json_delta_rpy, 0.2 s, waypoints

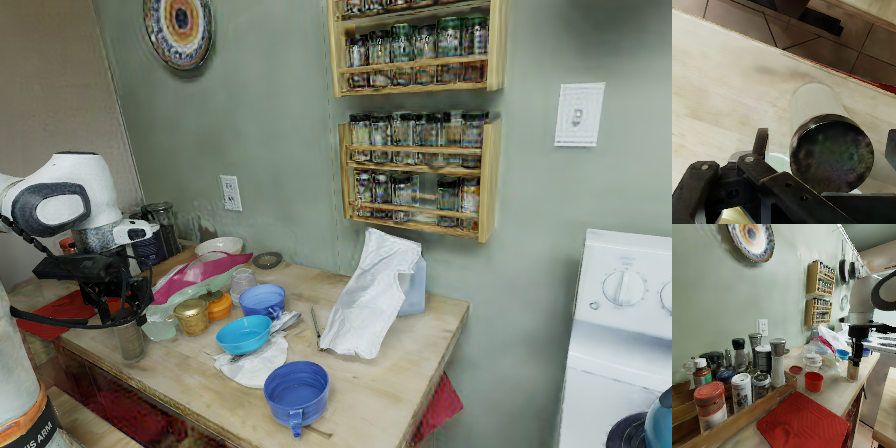R 253 154 85, -3 -1 -100, -34 94 0, 80. Camera -82 -608 527, 78 52 -35, 53 -84 -8

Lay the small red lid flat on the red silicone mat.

{"arm": {"position": {"x": 8.0, "y": 7.5, "z": 53.6}, "rotation": {"roll": 0.1, "pitch": -1.3, "yaw": 0.5}, "grip": 0.91}}
